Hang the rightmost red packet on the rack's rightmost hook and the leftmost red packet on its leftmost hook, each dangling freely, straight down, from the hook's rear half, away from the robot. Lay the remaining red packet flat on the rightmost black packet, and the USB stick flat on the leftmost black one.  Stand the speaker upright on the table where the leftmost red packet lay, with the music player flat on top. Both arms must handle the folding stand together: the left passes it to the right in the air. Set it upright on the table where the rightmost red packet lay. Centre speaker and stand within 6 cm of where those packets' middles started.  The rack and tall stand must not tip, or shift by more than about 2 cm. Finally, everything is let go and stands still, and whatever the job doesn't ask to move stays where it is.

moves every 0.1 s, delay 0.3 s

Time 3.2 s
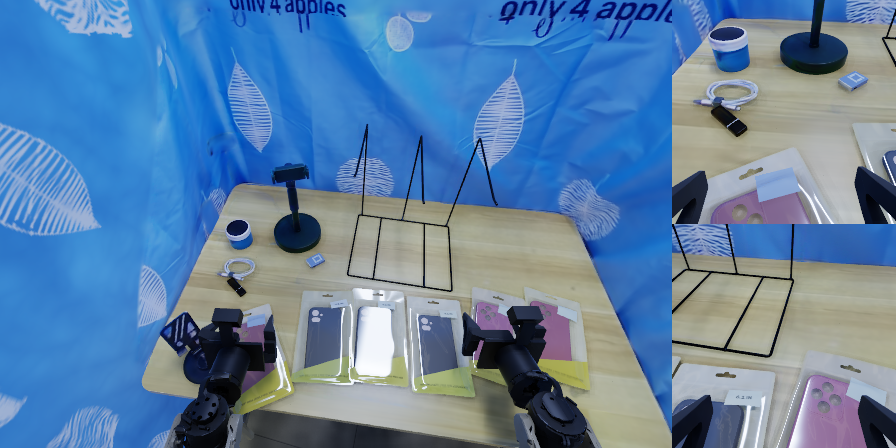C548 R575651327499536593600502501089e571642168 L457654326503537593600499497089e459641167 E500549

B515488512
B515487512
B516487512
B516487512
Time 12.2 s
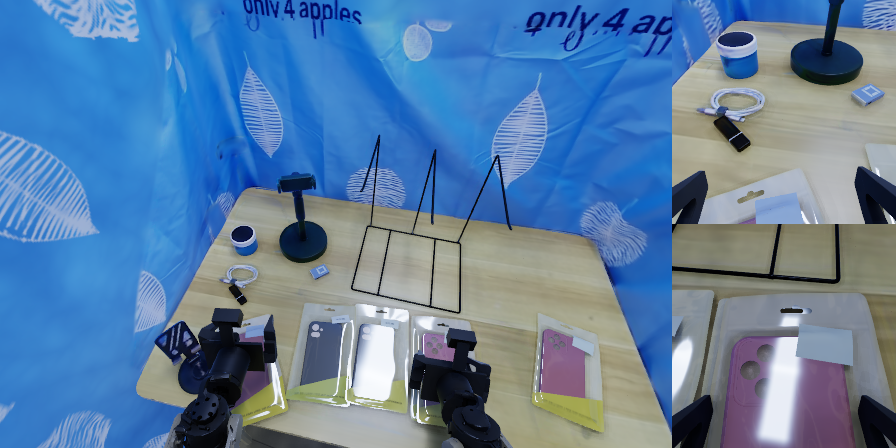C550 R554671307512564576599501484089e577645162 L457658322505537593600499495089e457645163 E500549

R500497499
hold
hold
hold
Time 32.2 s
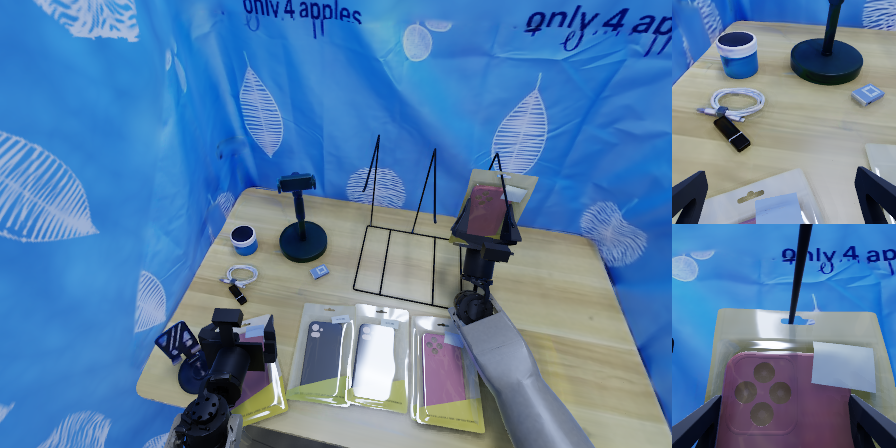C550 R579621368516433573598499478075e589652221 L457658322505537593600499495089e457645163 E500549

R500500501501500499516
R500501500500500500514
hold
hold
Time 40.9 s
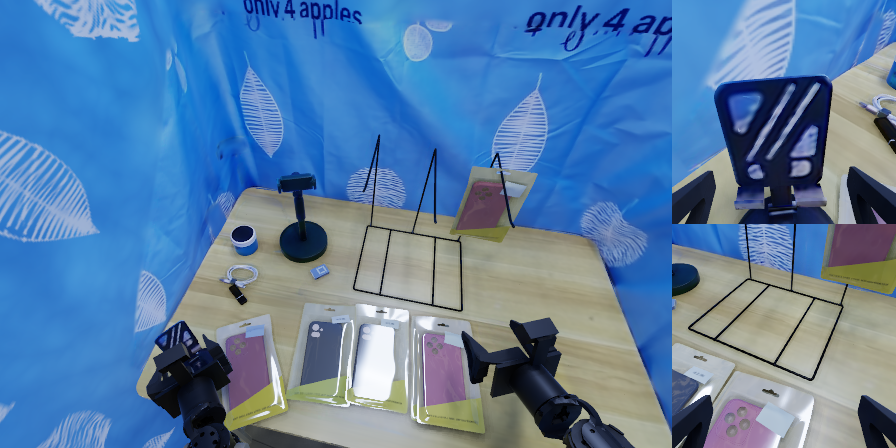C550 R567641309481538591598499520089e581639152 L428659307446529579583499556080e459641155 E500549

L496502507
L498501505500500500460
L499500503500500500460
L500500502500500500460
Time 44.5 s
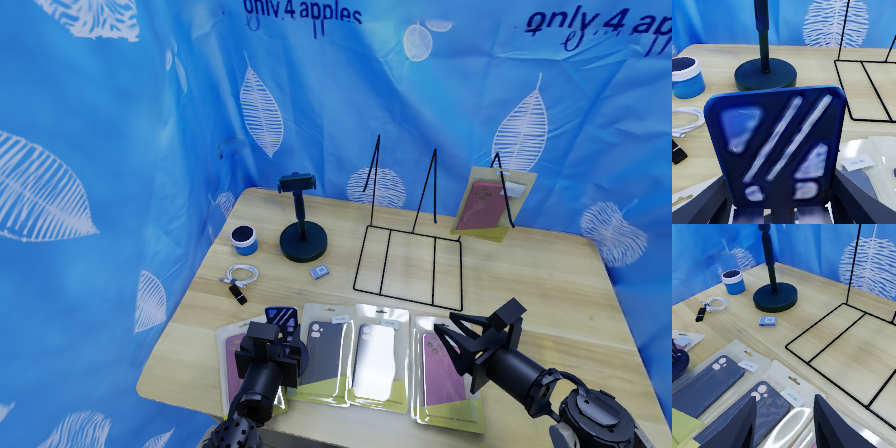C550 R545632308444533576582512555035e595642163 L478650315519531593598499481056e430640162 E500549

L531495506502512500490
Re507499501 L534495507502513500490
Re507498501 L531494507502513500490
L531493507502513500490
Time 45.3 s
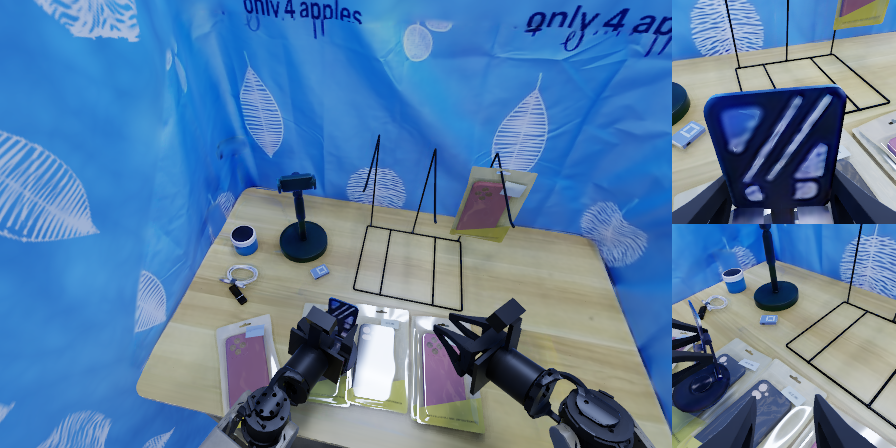C550 R545633308444533576582512555035e597641163 L506650318553530579584499445056e423644180 E500549

L531494507502513500490
L529492508502512499490
L528493507501511499490
L524494507501509500490
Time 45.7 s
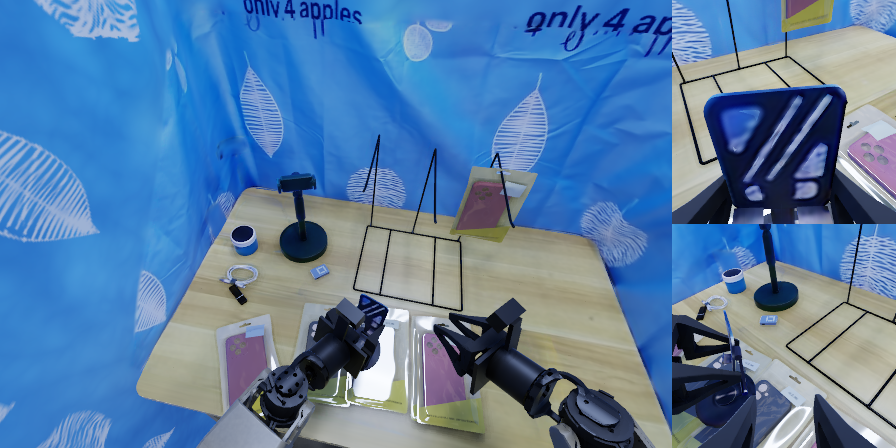C550 R545632308444533576582512555035e597641163 L520651318567531568571499430056e423647192 E500549

Re506498501 L520493507502507499490
Re507498501 L512494504502504499490
L510495503502504499490
L512495501501505499490
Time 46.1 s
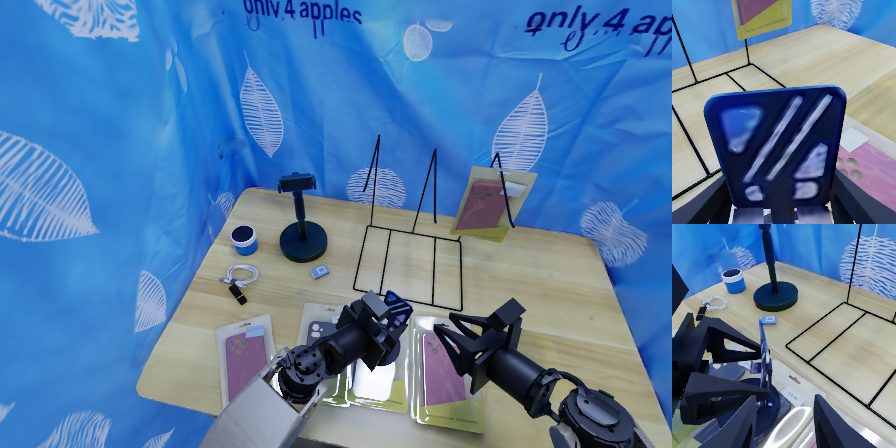C550 R545632308444533576583512555035e597641164 L530651320576531557560499420056e424648202 E500549

L511494504501504499490
L510493503502503499490
L510495502501503499490
L509495502501503499490
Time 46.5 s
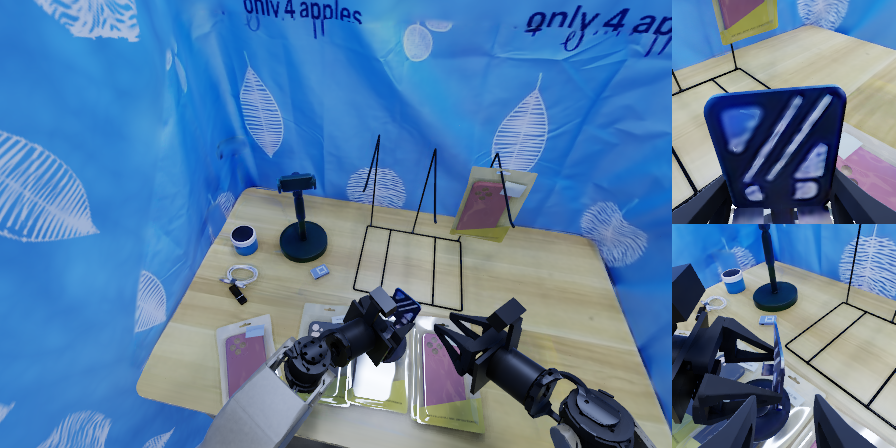C550 R545632308444533576582512555035e599641164 L534651321579531552555500416056e424649207 E500549

L509495502501503499490
L508494501501503499490
L505495501
L502495501
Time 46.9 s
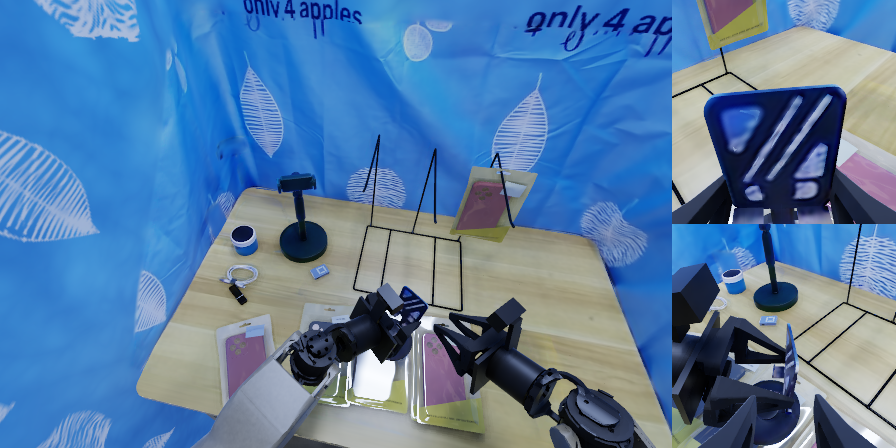C550 R545632308444533576582512555035e599641164 L537651321582531549552500414056e425649210 E500549

L501496501
L502495500
L501495501
L501496500
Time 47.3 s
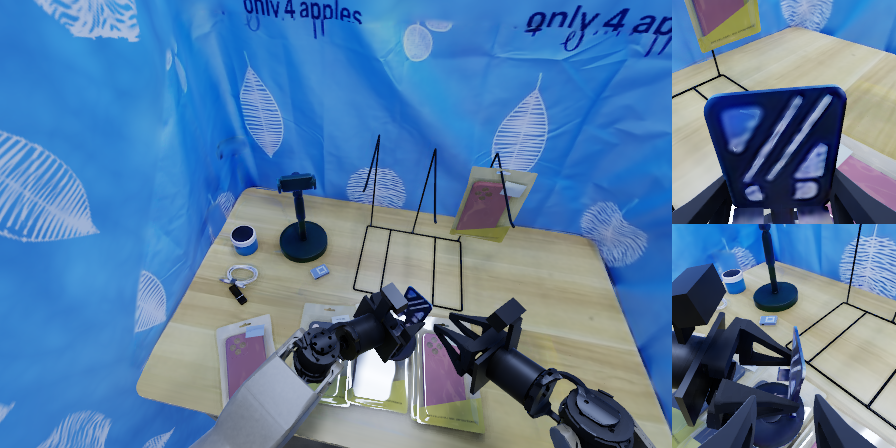C550 R545632308444533576582512555035e599641164 L538650321583531547550500413056e425649212 E500549

L501496500
L501498500
hold
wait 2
R499506507
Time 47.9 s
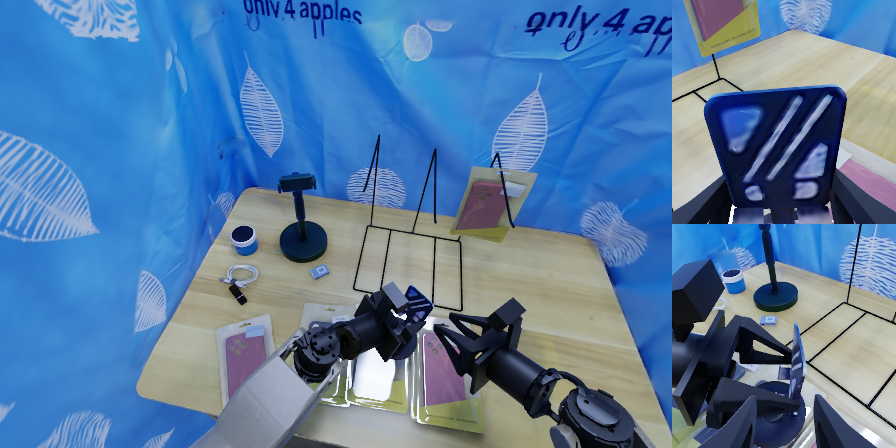C550 R545632308444533576582512555035e599641164 L539649321583530547549500413056e426649212 E500549

R497513514500498500500
R498510512
R496505512
R492503511
R490504510
R496503510
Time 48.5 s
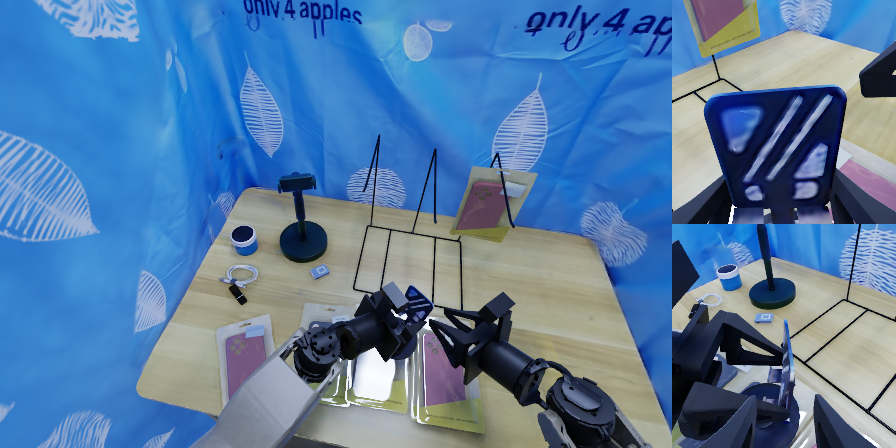C550 R544637312443533575582512556035e599643168 L539649321583530547549500413056e426649212 E500549

R497503508
R495502506
R496503506
R497503506
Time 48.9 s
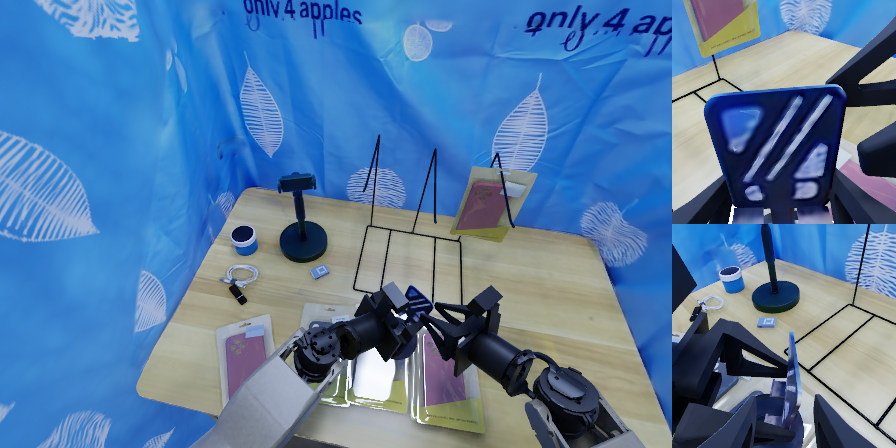C550 R541637315442533575581512557035e599645172 L539649321583530547549500413056e426649212 E500549

R497503507
R496502506
R498501504500501500465
R500500501500501500465
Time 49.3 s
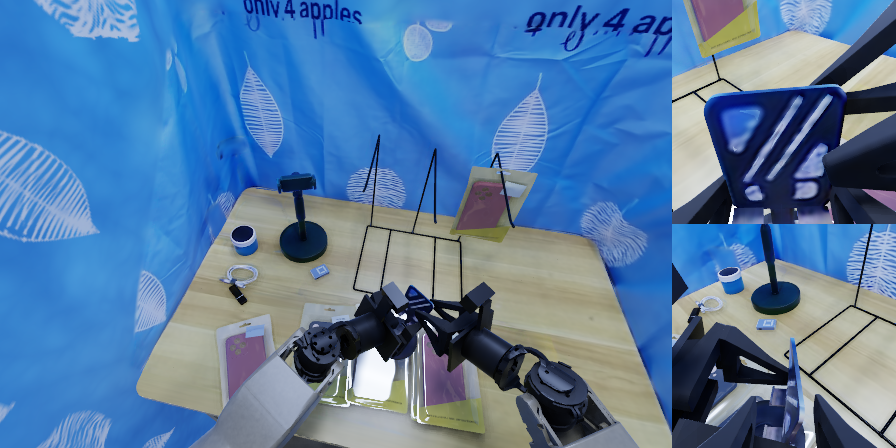C550 R539638318442533575581512557035e598646174 L539649321583530547549500413056e426649212 E500549

R500501500500500500480e504499500
R498501498500499500495e505499501
R498501498500499500495
R498501498500499500495
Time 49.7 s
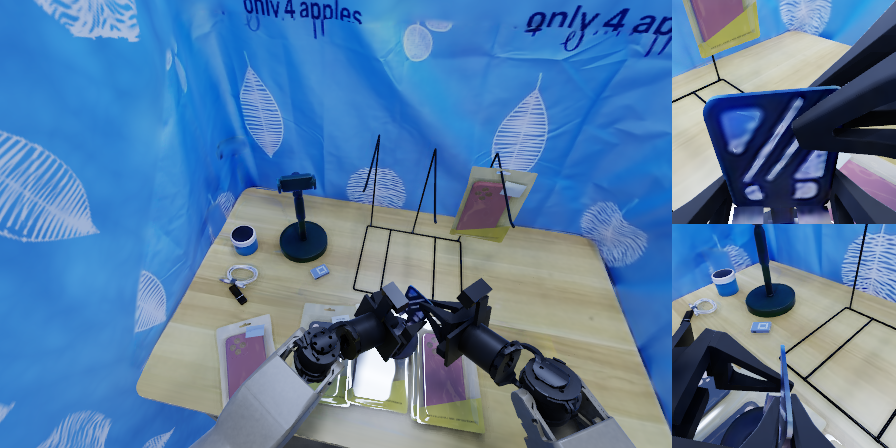C550 R539639319444532576582512556006e597646176 L539649321583530547549500413056e426649212 E500549

R498501499
R498501499
R498501499
R498501499
R498500499
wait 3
L500500500500500500526
L500500500500500500526
L500500500500500500522
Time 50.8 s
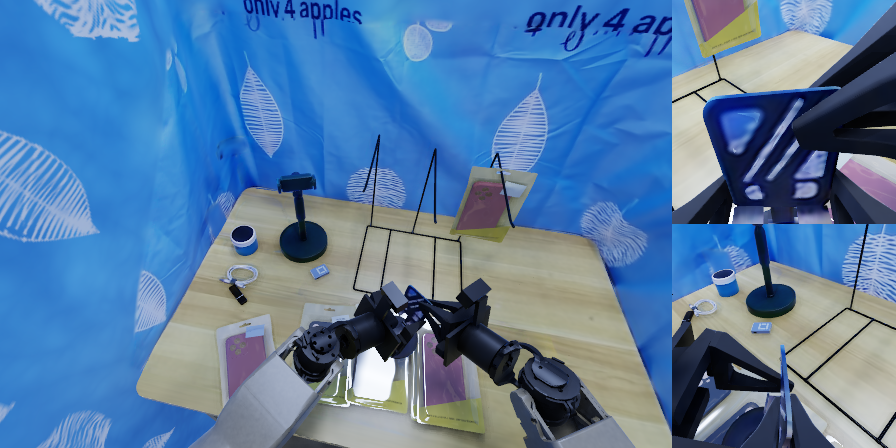C550 R539639320444532576582512556006e597646176 L538649321583530547549500413056e426649212 E500549

R506498503 L499503500500499500505
R505497503
R503497502 L500502499
R501498501
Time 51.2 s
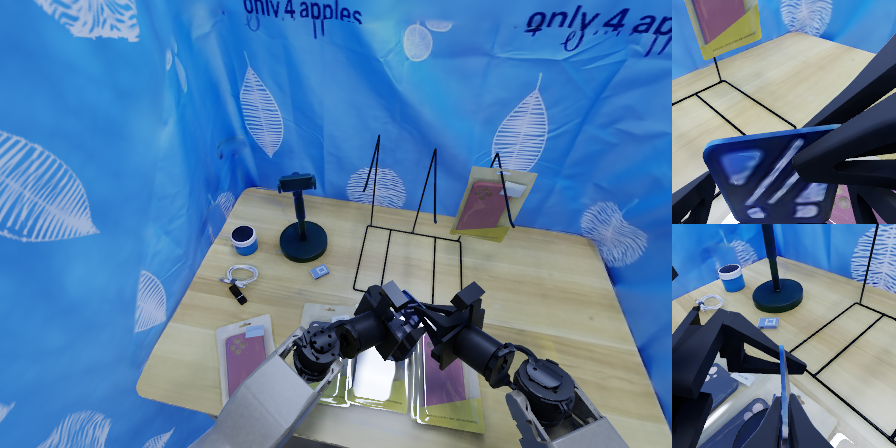C550 R537641318442533574581513557005e597646176 L539649321583529547549500413080e426649212 E500549

L489494495502495497510
L479486489504491494510
R514497497501504501496 L471491484502488495506
R528497494502509501496 L468499484498486497500
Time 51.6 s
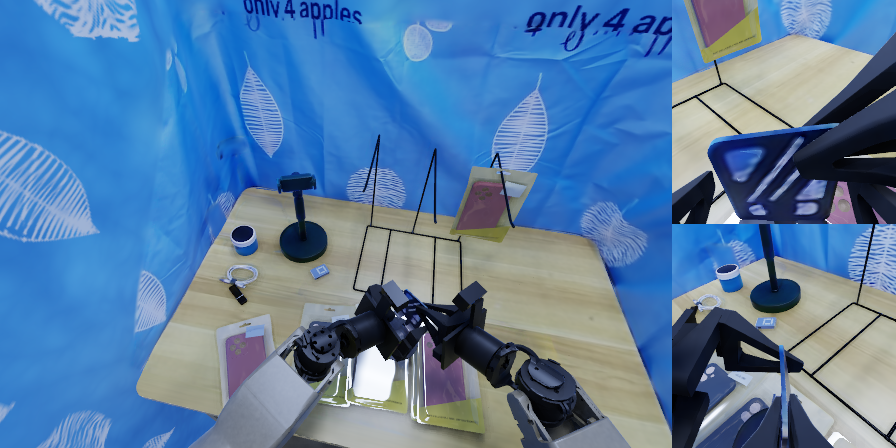C550 R538640319442533575581513557005e597646175 L538648322583528549551501414082e426649210 E500549

R525497494503508501496 L476505489497490498500
R521498491503507502496 L479509492496492500500
R525494491504508502496 L478510496495491502500
R535490491505510502496 L474510497495489502500
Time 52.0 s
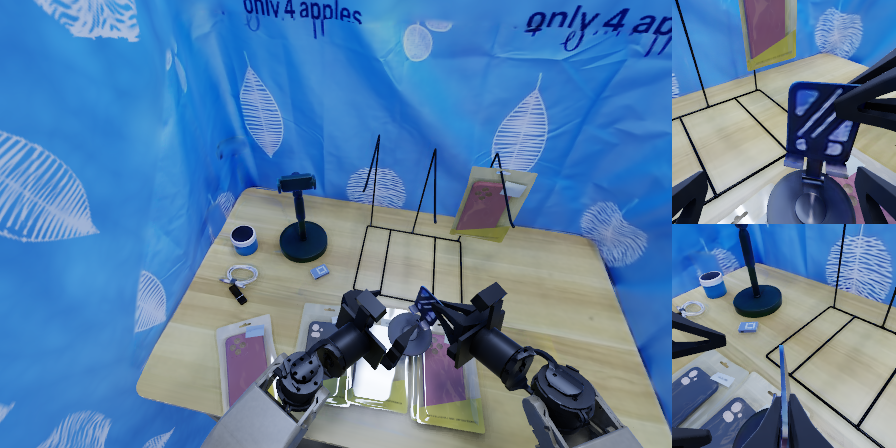C550 R546639318449531580586511551005e597645171 L527643318574521564565499424089e425648197 E500549

R524496493502507502496 L483509496496493501500
R522498493502507502496 L484510494495494501500
R528494493504509502496 L479509496495491501500
R535491492505511502496 L474509497495489502500
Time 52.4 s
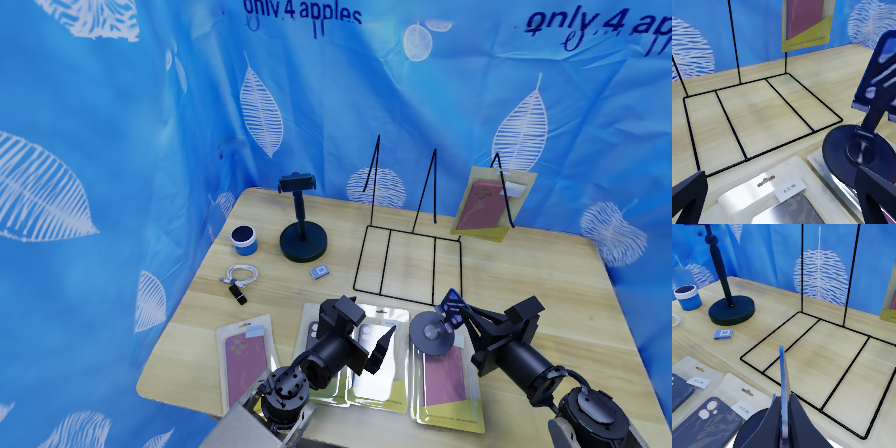C550 R558636315458526587591510541005e595641162 L518646318565526571575497434089e424647188 E500549

R524497493502508502496 L484510495496493501500
R522500493501507502496 L485509495496493500500
R529497493502509501496 L479509496495491501500
R536497492502511501496 L475510496494489502500
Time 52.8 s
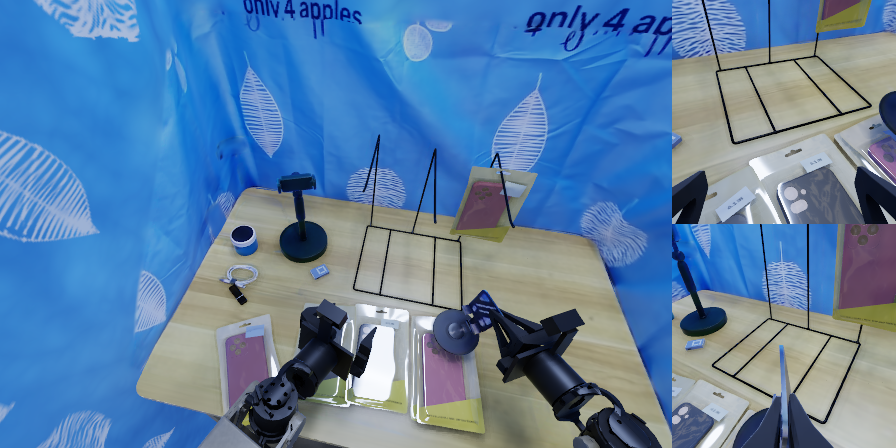C550 R569635313469521593595510530005e591639155 L509650317555532577582495443089e425645182 E500549

R524499493501507501496 L484508496496493501500
R522502493500506501496 L485507496496493500500
R530501493499508501496 L479509497495491501500
R538502492499511501496e481499494 L474510496494489502500
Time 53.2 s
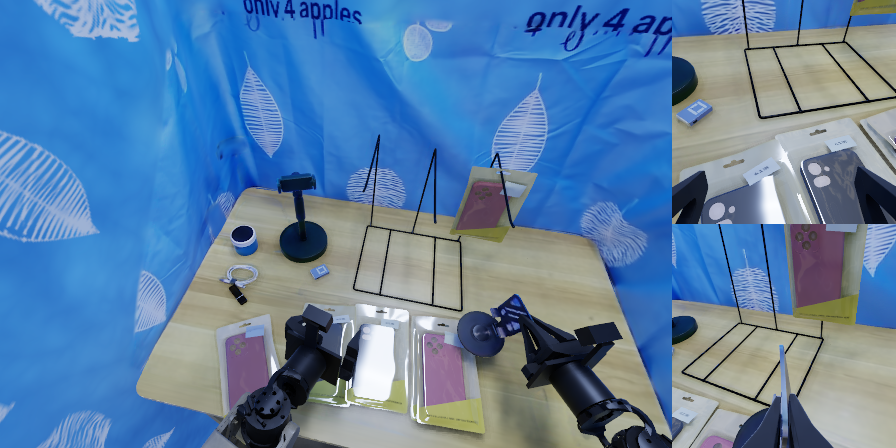C550 R581634310480519596598511518005e586637150 L501653316545538581589494454089e428645176 E500549

R524502494499508501496e482500496 L485508495496493501500e513499487
R521505494498507501496 L485507496496493500500
R528507494497508500496 L479509497495491501500
R536508492497509500496 L474510497495489502500
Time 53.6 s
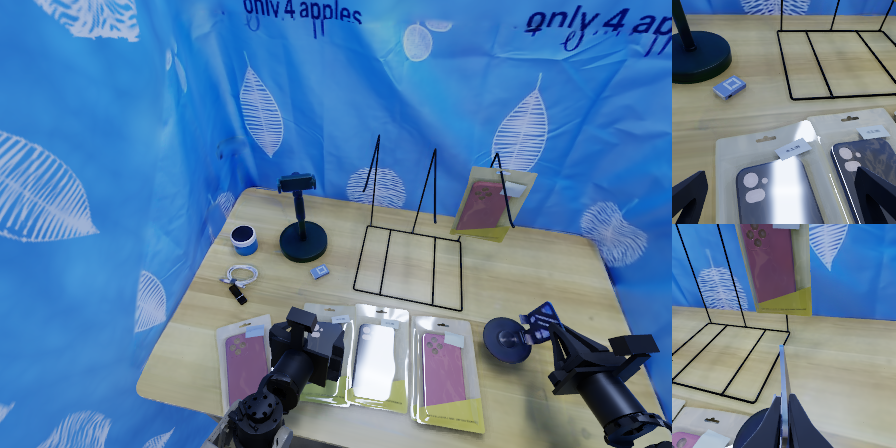C550 R594635307491520598599512506005e583636147 L493655316534544583594493466089e431644171 E500549

R526507494498507500496 L484508496496493501500
R523509494497506501496e487503502 L485508496496493500500
R528510493496508501496e487504504 L479508497496491501500
R536511493495510501496 L474509497495489501500
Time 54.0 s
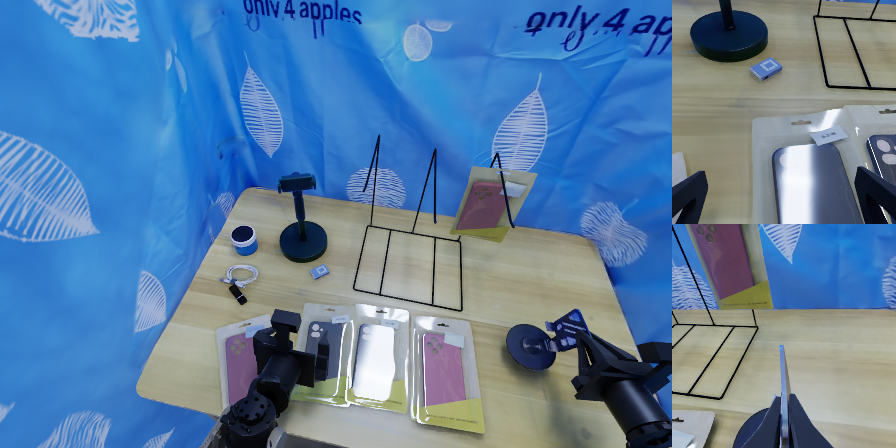C550 R605637305502523597599512495005e578636147 L484658315523549584597493478089e437644167 E500549

R525507496497507500496 L484508496496493500500
R522509497498506500496 L481509496495492501500
R526514495497507500496 L473511496494488502500
R526514495497507500496 L474510496495489501500
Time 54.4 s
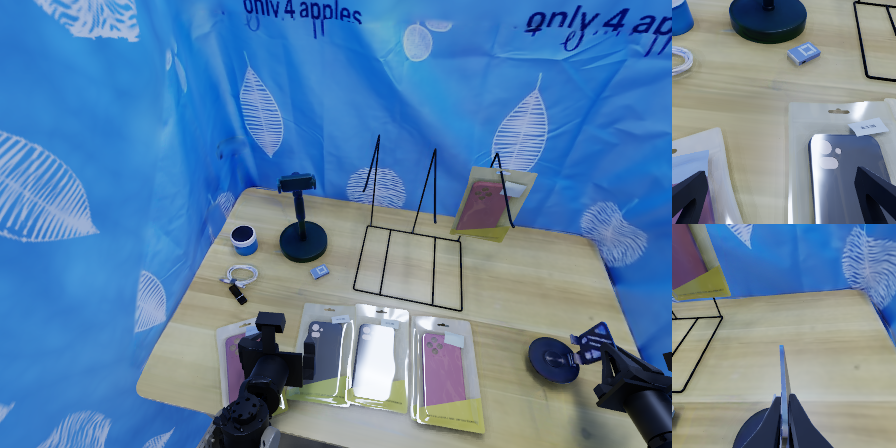C550 R616641301513530595598513483005e575636147 L476661315512553584599494490089e442644165 E500549

R515514497498504500496 L480510496495490500500e509501500
R503513500 L479511496494490501500e506501501
R501511501 L479509497495492502500
R501510501 L483507498497494501500
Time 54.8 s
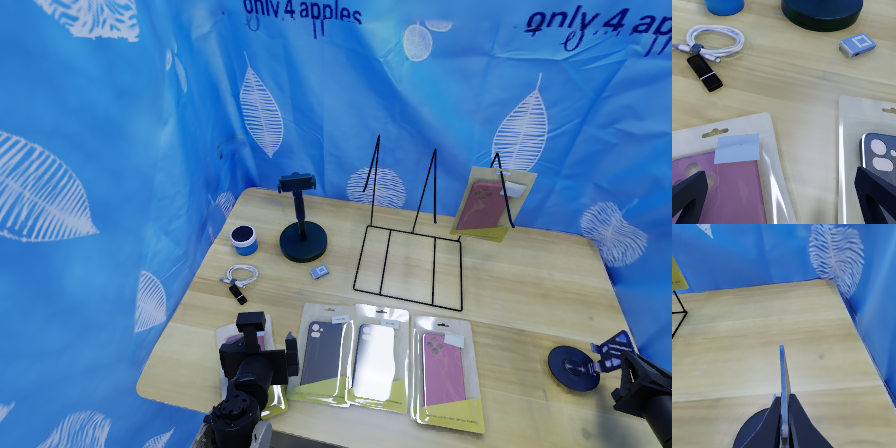C550 R626646299521533592596511474005e575637148 L466664314498559581600495506089e448645164 E500549

R500508501 L491503499498496500500
R499505501 L494504499498497500500
R499504501 L492503500498496501500e496501503
R499503501 L492504500498496501500e493501504
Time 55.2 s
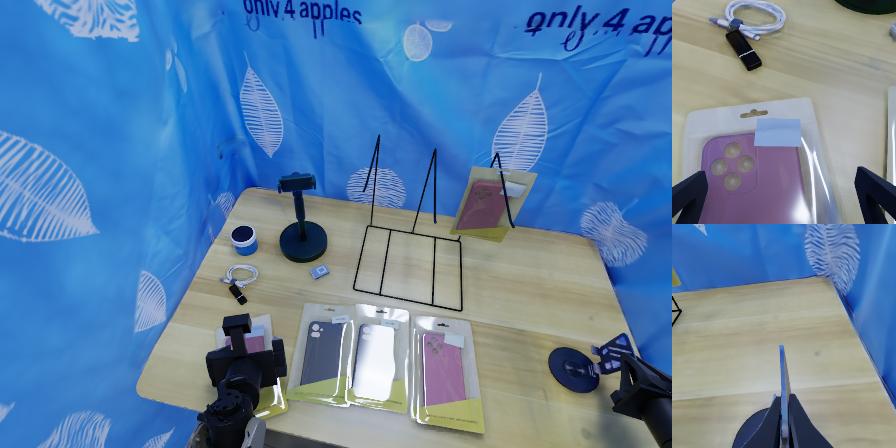C550 R627648299521532592596512474005e575637148 L458667312489563577599498516089e450645164 E500549

R499503500 L492503500499497501500
R499503500 L492503500499498501500
R499503500 L492503499498497500500
R500502500 L492503499498497500500
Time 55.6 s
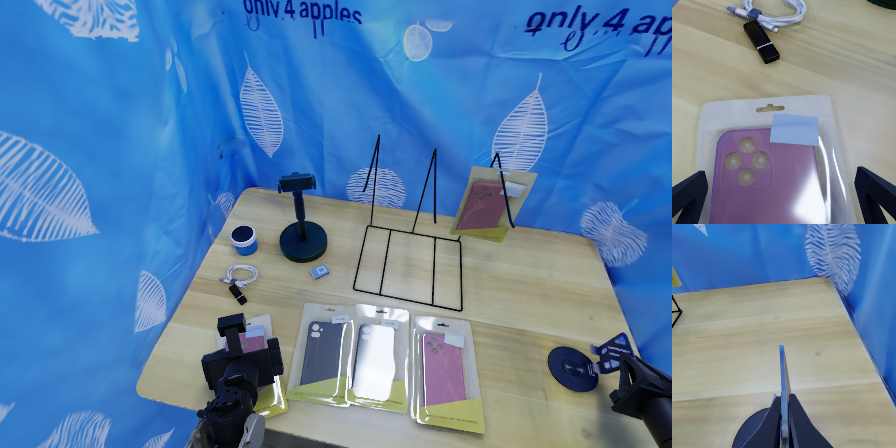C550 R627648299521532592596512474005e575637148 L456669312484565574598499522089e452645165 E500549

L495502500e487500503
R500501500499501500532 Le486500502
R500501500500501500532
R500500500500500500524e505498498 L496499501
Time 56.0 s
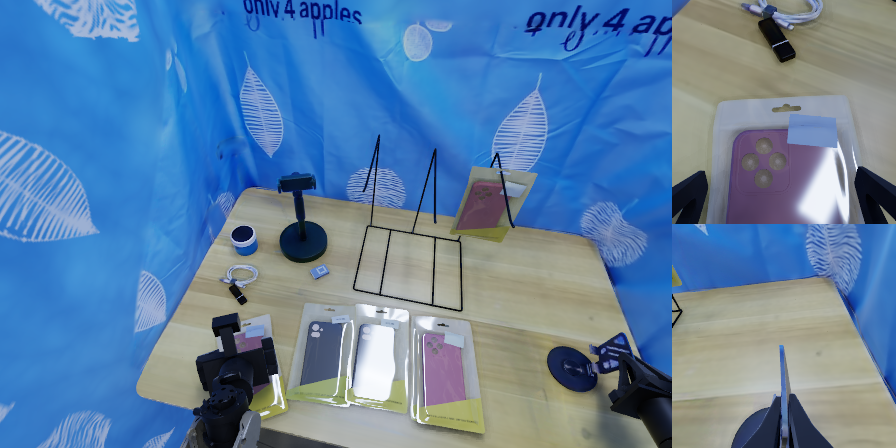C550 R627648299521532592596512474005e574637149 L453669312481567572597500525089e451646165 E500549

R501500499500500500506e506498498 L498500501
hold
hold
hold
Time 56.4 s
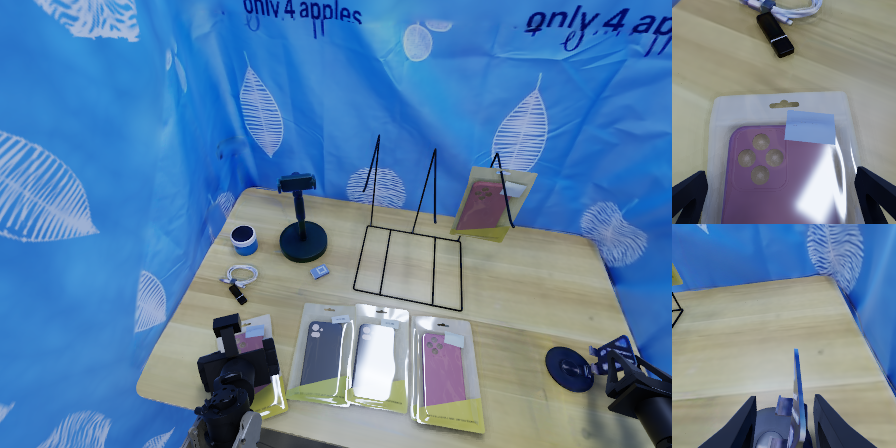C550 R626649300521532592596512474035e574637149 L453670312482567572597499525089e449645165 E500549

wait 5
L499505502499500500500
L499510505497500500500
L499509505
L500507504e487501506
L500508501e482499504
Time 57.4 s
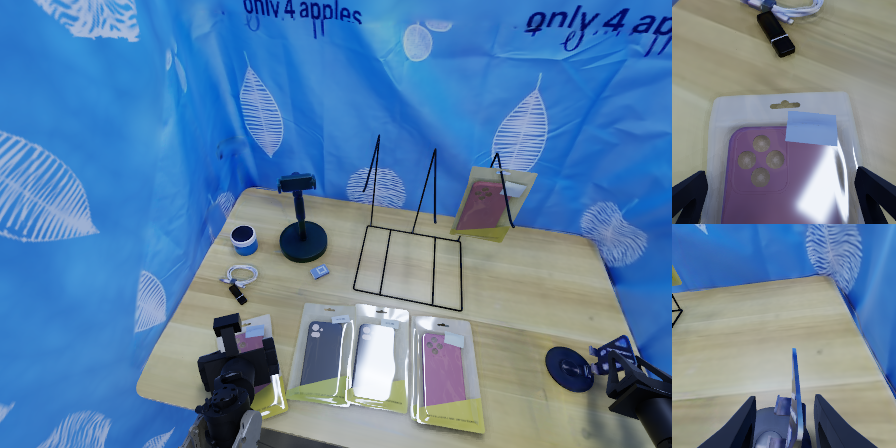C550 R626649299521532592596512474035e574637148 L453671312482568571597500525089e449646166 E500549

L499509501
L498506500
L500505500
L500506500e489499503
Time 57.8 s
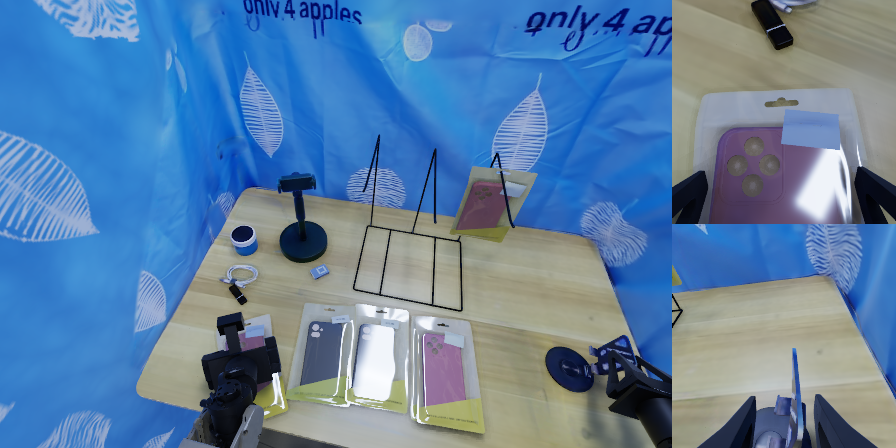C550 R626649299521532592596512474035e574637148 L453674313482569570597500525089e446646168 E500549

L500507500e488499503
L499504500499501500460
L499503500499500500460
L501502500499500499460
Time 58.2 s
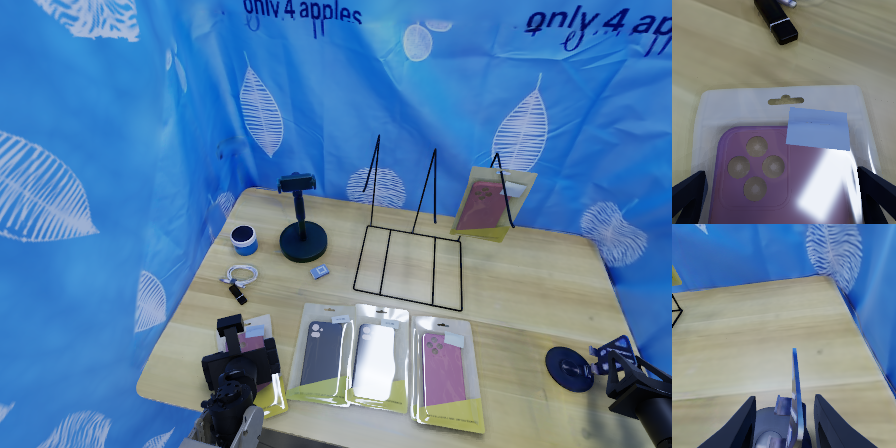C550 R626649299521532592596512474035e574637148 L453676314482569570597500525089e444646169 E500549

L501502499499500499460
L501502499499500499460
L501502499
L501502499
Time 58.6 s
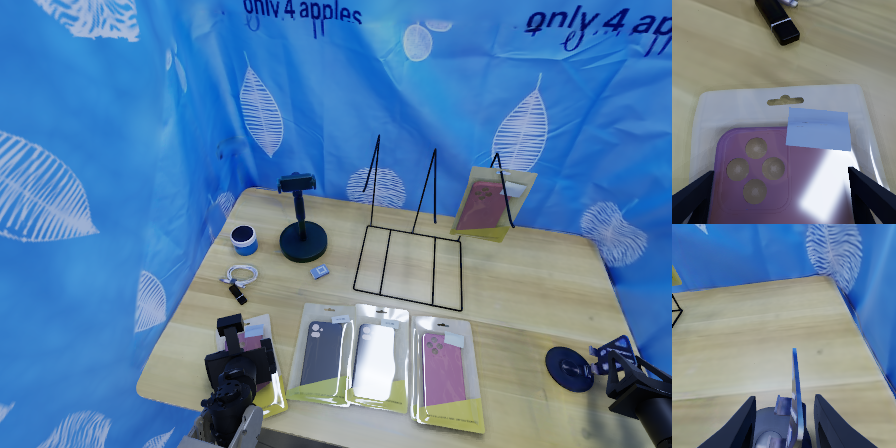C550 R626649299521532592596512474035e574637148 L452677314481568570597500525077e442646169 E500549

L501502499
L501502499
L500502499
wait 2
R497495488 L501487500502501501490
R495491476 L502474501505501501490
R496485480 L510463506512502501490
R499480490 L518459510517504502490
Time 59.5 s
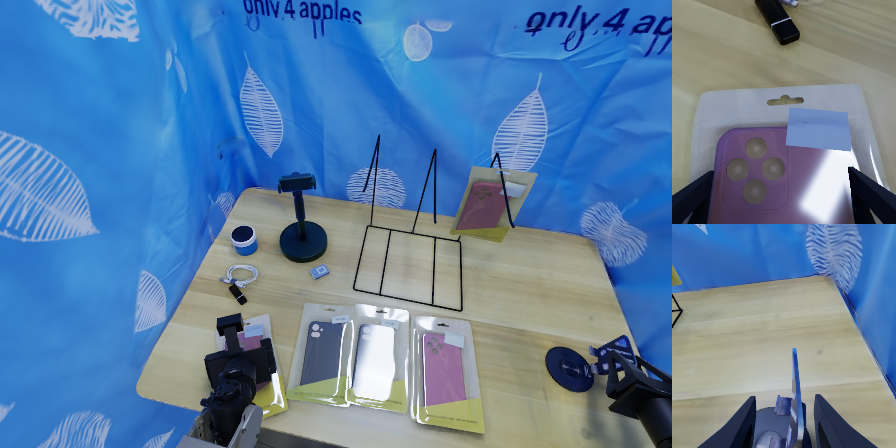C550 R626649299521532592596512474035e574637148 L452677314482569570597500525077e442646169 E500549

R499485499 L524466511517506502490
R499491501 L523470512517506502490
R500498501 L514478510512504502490
L515478510512504501490
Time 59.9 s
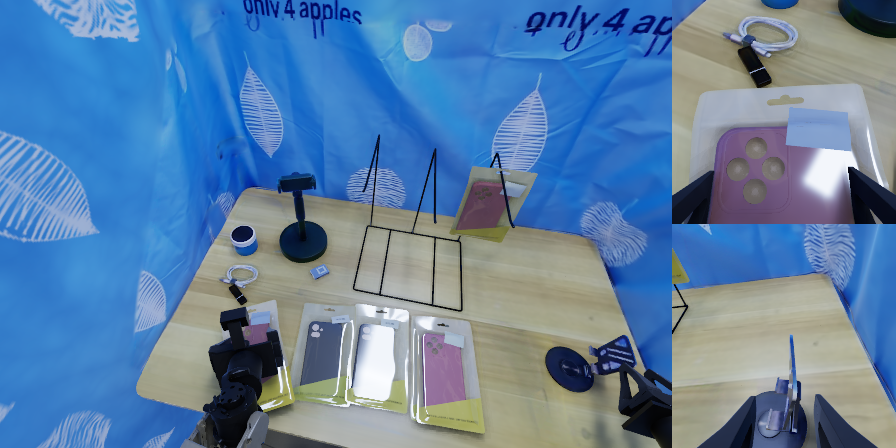C550 R625644293521533592596512474035e573633142 L458665317485557581598496520077e439645169 E500549

L520473512515505501490
L515476511513504501490
L516477511513504501490
L519473512516504502490
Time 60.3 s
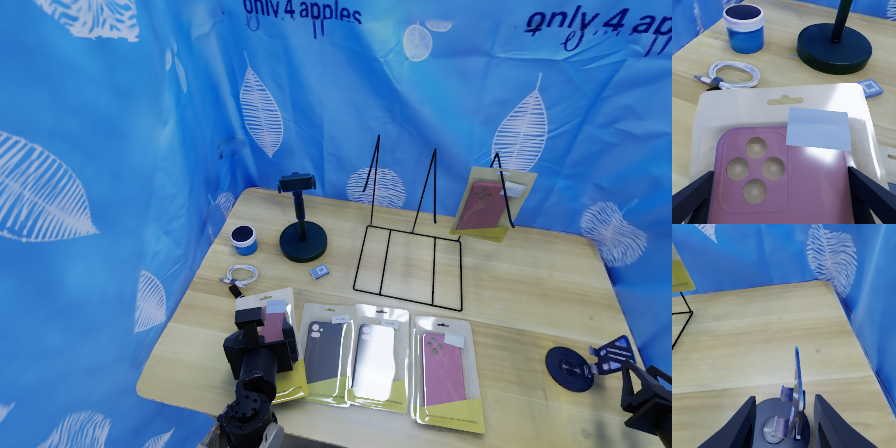C550 R624642293520532592596512475035e573633142 L467657320491543590599494513077e435644169 E500549

L515477510513504501490
L517477510512505500490
L519473512515505501490
L516475511513504502490
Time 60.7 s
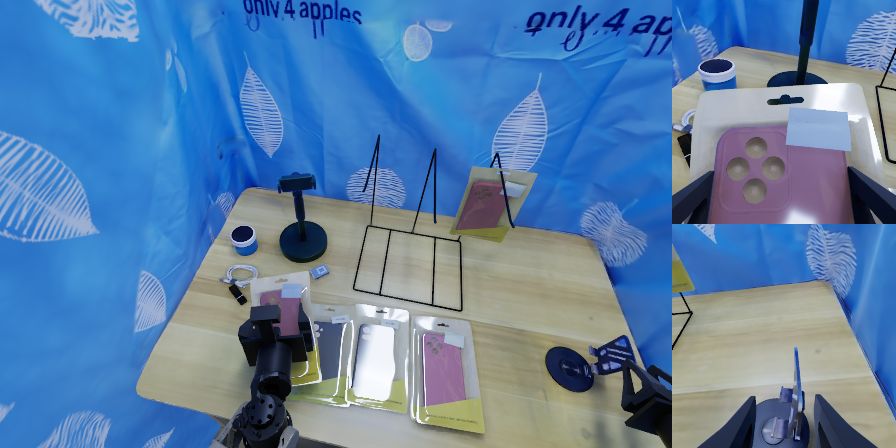C550 R625642293520532592596512475035e573633142 L475649324497526596600493505077e433645172 E500549

L517475511513504501490
L521472512516505501490
L516477510513504501490
L517476510513504500490
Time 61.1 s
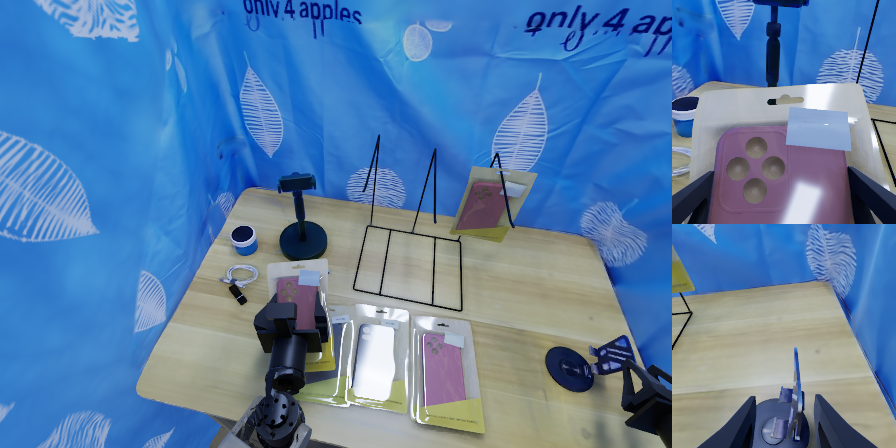C550 R625642293521532592596512475035e573633142 L483642327504511599600493497077e432646176 E500549

L521472511516505501490
L517477509513504501490
L518474510513504500490
L521471510516505500490
